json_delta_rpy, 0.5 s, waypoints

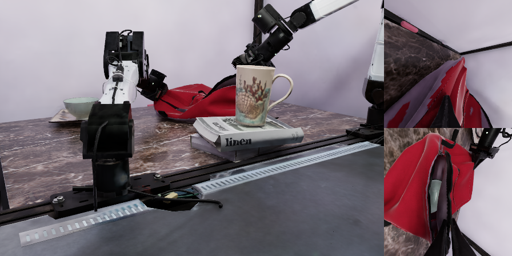R 344 -171 158, 70 24 -68, 65 19 74, 9. L 592 -6 84, 43 -83 -36, -12 -45 88, 0. Camera -552 563 269, 83 -49 -25, -51 -86 -1

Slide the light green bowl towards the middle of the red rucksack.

{"right": {"position": {"x": -10.0, "y": -3.3, "z": 0.9}, "rotation": {"roll": 0.2, "pitch": -3.0, "yaw": 0.0}, "grip": 0.06}, "left": {"position": {"x": 2.8, "y": 4.8, "z": -6.8}, "rotation": {"roll": 1.0, "pitch": 0.6, "yaw": 1.5}}}
